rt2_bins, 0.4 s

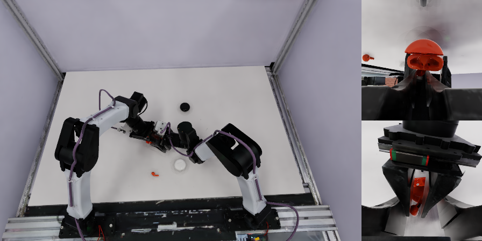R 340 68 41, 32 91 -24, 95 -30 13, 49. L 324 52 51, -18 -39 -90, 91 -42 0, 16. Camera -83 -31 918, 50 -2 -86, -4 -100 0

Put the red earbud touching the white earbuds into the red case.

0 127 128 127 127 129 128 234 132 137 146 128 127 128 255
